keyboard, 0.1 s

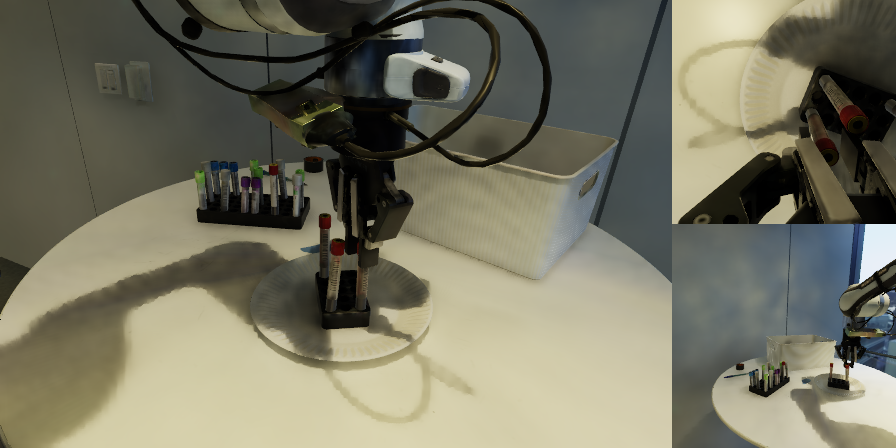R 34 243 439, 0 100 0, -45 0 89, 27. Camera 346, 1 44 90, 100 -3 0

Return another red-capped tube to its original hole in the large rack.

> x27
